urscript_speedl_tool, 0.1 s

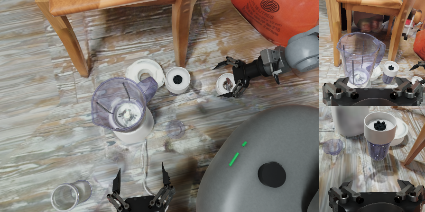R 196 923 263, -67 74 -8, -13 -1 99, 96. L -41 642 -16, -5 58 82, 98 -11 14, 97. Camera 1007, 0 98 19, 100 0 0

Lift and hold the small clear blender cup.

speedl(in_tool([0.121, 0.029, 0.126, -0.26, 0.92, 0.27]), a=5) # right
rq_move(33) # right
speedl(in_tool([0.022, 0.128, 0.157, -0.57, -0.18, 0.67]), a=5) # left
rq_move(0) # left
